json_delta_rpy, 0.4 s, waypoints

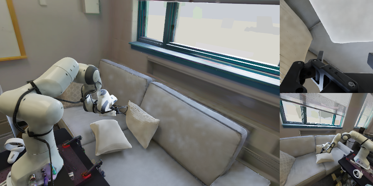R 608 400 195, 38 27 -89, -71 69 -9, 79. Camera -63 -677 1059, 61 65 -45, 74 -67 4

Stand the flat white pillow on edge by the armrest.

{"arm": {"position": {"x": 12.2, "y": 90.4, "z": -26.8}, "rotation": {"roll": -5.9, "pitch": -7.1, "yaw": 14.4}}}
